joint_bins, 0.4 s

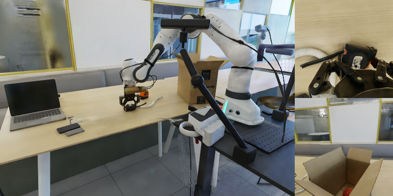R joints 24 50 18 -98 -24 145 60, 498 430 6, 0 0 -100, 8 100 0, 73. Camera -585 926 496, 81 -48 -33, -51 -86 0

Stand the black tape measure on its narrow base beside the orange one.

128 128 128 128 128 128 128 98
